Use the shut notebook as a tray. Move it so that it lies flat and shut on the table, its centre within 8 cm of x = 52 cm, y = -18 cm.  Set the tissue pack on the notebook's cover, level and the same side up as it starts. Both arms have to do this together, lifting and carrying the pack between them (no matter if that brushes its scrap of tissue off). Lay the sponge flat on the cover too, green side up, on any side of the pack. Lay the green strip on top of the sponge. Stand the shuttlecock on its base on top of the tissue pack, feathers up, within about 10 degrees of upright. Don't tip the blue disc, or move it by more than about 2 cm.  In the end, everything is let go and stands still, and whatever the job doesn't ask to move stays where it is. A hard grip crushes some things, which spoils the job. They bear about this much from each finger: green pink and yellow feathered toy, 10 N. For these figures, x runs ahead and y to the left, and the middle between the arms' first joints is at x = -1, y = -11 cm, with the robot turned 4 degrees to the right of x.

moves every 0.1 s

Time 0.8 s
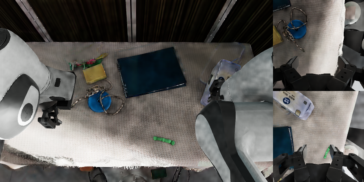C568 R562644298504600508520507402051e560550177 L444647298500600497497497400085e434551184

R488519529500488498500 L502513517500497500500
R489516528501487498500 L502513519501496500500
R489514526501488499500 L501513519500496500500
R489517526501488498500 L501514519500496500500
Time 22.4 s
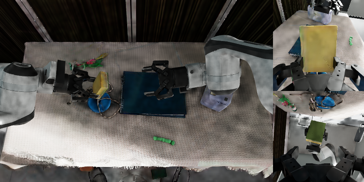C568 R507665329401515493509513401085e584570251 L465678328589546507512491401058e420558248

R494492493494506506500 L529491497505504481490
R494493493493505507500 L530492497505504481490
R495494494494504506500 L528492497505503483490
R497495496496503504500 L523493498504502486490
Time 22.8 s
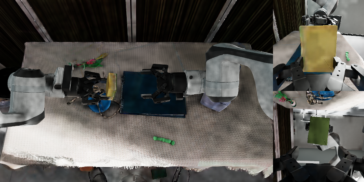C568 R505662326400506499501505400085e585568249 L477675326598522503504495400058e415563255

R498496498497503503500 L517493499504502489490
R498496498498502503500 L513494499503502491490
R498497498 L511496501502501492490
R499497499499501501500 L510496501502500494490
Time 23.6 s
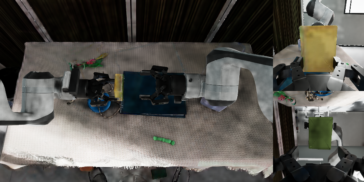C568 R504661325400502502498501400085e585568248 L485672324600504499499499400058e411569261

R499498499499500502500 L506497500502500496490
R499498500 L506498501502500496490
L502498502
L500498502
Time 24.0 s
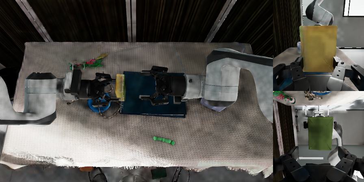C568 R504661325400501503497501400085e585568249 L487672324600501498498500400058e411570262

L500498502
L500499501
hold
hold
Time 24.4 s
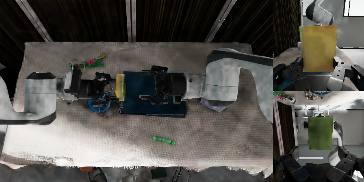C568 R504661325400501503497501400085e585568249 L487672324600500499499500400058e410570262

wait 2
R496500499
R492500499
R484500498
R478501498
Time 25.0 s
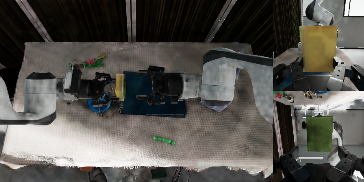C568 R500660325400501502498500400085e584568249 L487672324600500499499500400058e410570262

R473501498
R471501498499500501500
R476500500
R481501501
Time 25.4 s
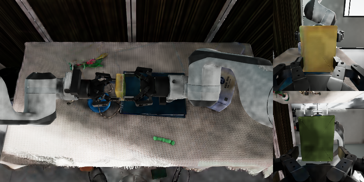C568 R489661324400500501499499400085e581569251 L487672324600500499499500400058e410570262

R490500502
R493500500
R497500501501501500460
R498500501501501500460
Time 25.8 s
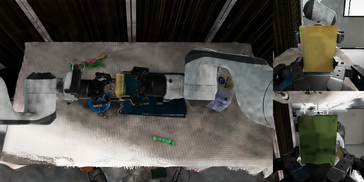C568 R487661324400500502498500400077e580569252 L487672324600500499499500400058e410570262

R499500500500501500460
R499500500500500500460
R499500499500500500460
R499500499500500500460
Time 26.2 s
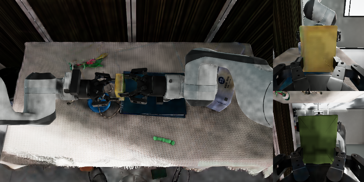C568 R487661324400500502498500400058e580569252 L486672324600500499499500400058e410570262

R499500499500500500460
R499500499500500500460
hold
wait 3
L501499500500500500527
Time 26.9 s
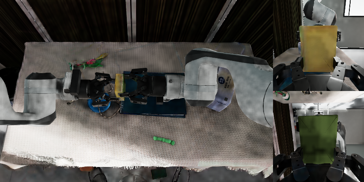C568 R487661324400500502498500400058e580569252 L486672324600500499499500400058e410570262

L501499500500500500527
L501499500500500500527
L499500501500500500520
R502500501 L498501501500500500511
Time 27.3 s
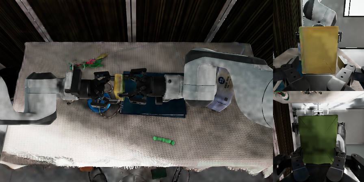C568 R486661324400500502498500400058e580569252 L487672324600500499499500400084e411570262

hold
hold
hold
hold
hold
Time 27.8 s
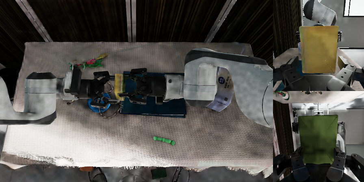C568 R486661324400500502498500400058e580569252 L487672324600500499499500400085e410570262

hold
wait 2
R502501500500500497490 L496500500
R505502500500500495490 L492500500
R511505500500500489490 L484500500500500501500
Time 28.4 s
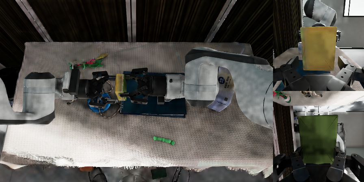C568 R488661324400505502498500400058e578567250 L485672324600500499499500400085e410570261

R515507499499500485490 L481499500501501502500
R519508499499500481490 L479498499503501506500
R519507498499499481490 L480497499504502509500
R520509499499499480490 L485496499504502512500
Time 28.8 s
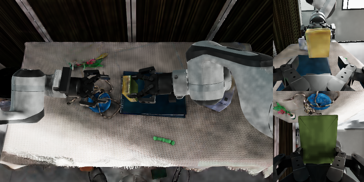C568 R496664324405531502498500400058e572559241 L476671325599510497496505400085e411567258

R520510499500499480490 L489497499505502513500
R517513499500500480490 L491498499506502514500
R514514499499500480490 L491498498506503515500
R512519498499500480490 L490498498506503515500
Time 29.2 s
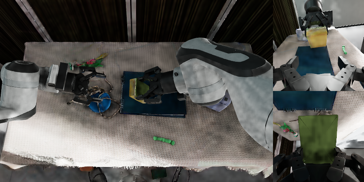C568 R503670324418557502498500400058e566555235 L472670325595530495491512401085e417560251

R511520499499500480490 L491498498506502515500
R510521498500500479490 L491498498506502514500
R510521499500499479490 L490497498506502515500
R510520499500500480490 L489497499506503515500
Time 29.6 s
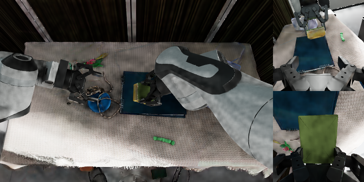C568 R507678323438578502498501400058e562554233 L468669325586550495484519403085e424554243

R511521499499500480490 L490497499506503515500
R512522499499500479490 L491498499506502514500
R510521500499500479490 L490499499506502514500
R511521501500500480490 L490498498506502515500
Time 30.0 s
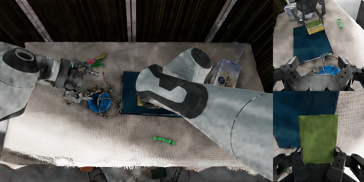C568 R511686322463593500499500400058e558555235 L463668325574567497475524406085e431551235

R512521501500500480490 L490497498506503515500
R511522501500500479490 L490497499506502515500
R510521501500500479490 L489498498506502515500
R507521502501500484490 L490499499506502514500
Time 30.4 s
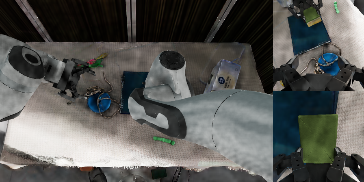C568 R515695321490599500499500400058e555557239 L459667325558581502466526410085e436548227

R507520503501500489490 L492498498505502512500
R505516503501500493490 L494499499504501509500
R502512503500500496490 L495499499503501506500
R499509503 L496500499502501505500
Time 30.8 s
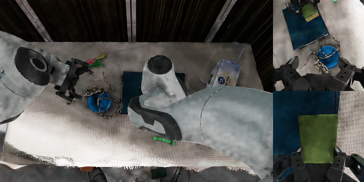C568 R517701321499600500499500400058e552559243 L457667325549587505461527412085e440548223

R500510503500500499490 L496500499502501505500
R500510503 L497499499501500504500
R499509502 L498499498501500503500
R499507502 L498499499502500503500
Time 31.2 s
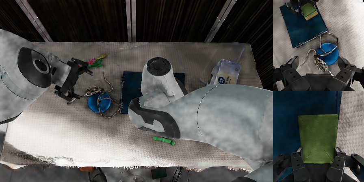C568 R517704321499600499499499400058e552561245 L455666325544589506459526413085e441547221

R499508502 L497500499502500504500
R499507502 L499500498501500503500
R499504502
R500501503
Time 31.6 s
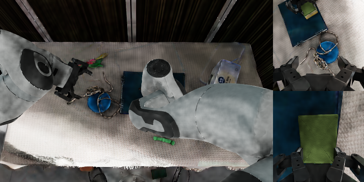C568 R517706321499600499499499400058e552562246 L455666325542591507458526413085e441547220

R499500503
R499500502
hold
hold
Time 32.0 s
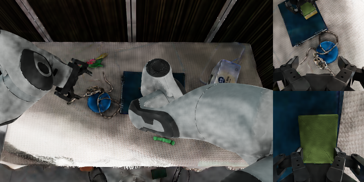C568 R517706321499600500499500400058e552562246 L455666325542591507458526413085e442547220

hold
hold
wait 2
R500500500500500499527
R500500500500500499527
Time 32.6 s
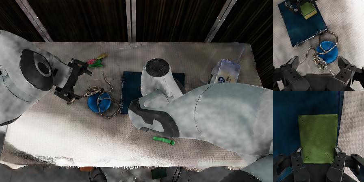C568 R517706321500600500499500400061e551562246 L455666325542591507458526413085e442547220

R500500500500500500527
R500500500500500500521
R500501500500500500512
hold
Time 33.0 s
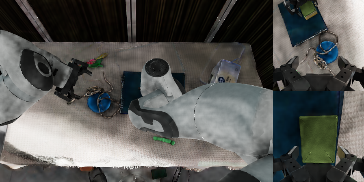C568 R517706321500600500499500400085e551562246 L455666325542591507458526413085e442547220

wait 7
R500495500
R500491500
R502483495500501500500
R503478489
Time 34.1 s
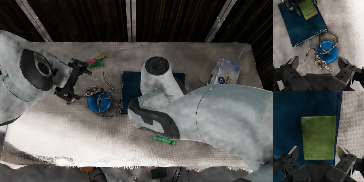C568 R518702321501600500498500400085e552560243 L455666325542591507458526413085e442547220

R508479477500503501500
R511481470500505501500
R509490476500503500500
R508494477500503500500
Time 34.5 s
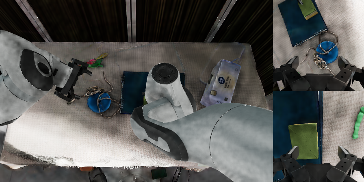C568 R521695311501600500493500400085e553553231 L455666325542591507458526413085e442547220

R509497473500505500500
R513496465500505500500
R513496465501505501462
R512499467500505501462
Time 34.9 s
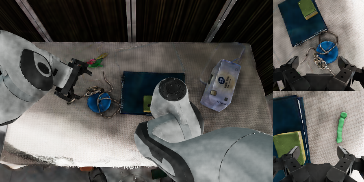C568 R526694298500600500485500401077e553550222 L455666325542591507458526413085e442547220

R512501470500504500465
R507499480500503500474
R505498484501503500483
R505500485500502501492
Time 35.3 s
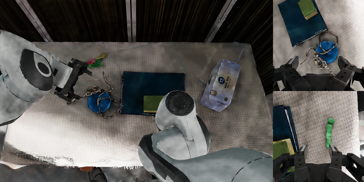C568 R529694290500600500480500402047e554548215 L455666325542591507458526413085e442547220

R506501483500502500500
R504500487
R503499490500501500500
R502500491
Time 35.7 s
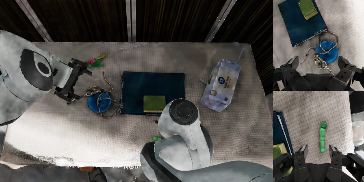C568 R531695285501600500479500402047e554548211 L455666325542591507458526413085e442547220

R502500492500501500500
R502500493501502500500
R503500493
R503499492
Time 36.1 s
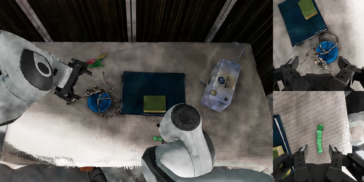C568 R532695282501600500477501403047e554547208 L455666325542591507458526413085e442547220

R501500495
hold
hold
hold
R500504499
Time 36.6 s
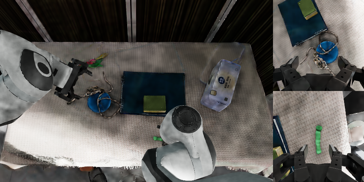C568 R532695282501600501477501403047e554547208 L455666325542591507458526413085e442547220

R499507500
R499515500500499500500
R500520501
R500525502500499500500
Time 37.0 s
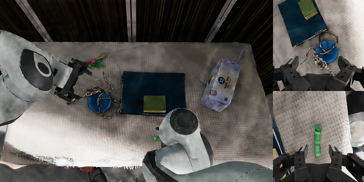C568 R532701281500600500478500402047e554548215 L455666325542591507458526413085e442547220

R500526502
R500521502
R501516501
R501508502
